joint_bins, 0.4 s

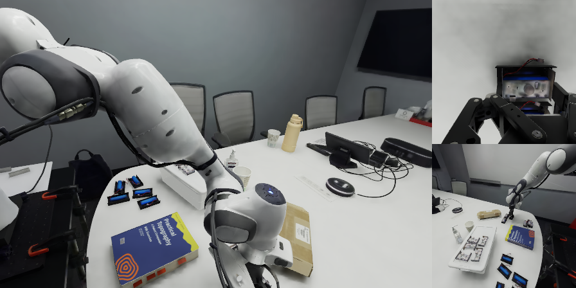R joints -31 66 -2 -78 -1 144 -35, 577 -373 36, -5 -1 -100, -5 100 -1, 70. Camera 293 -611 664, 47 76 -45, 87 -49 8

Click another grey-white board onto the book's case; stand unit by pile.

126 128 130 128 128 129 127 87
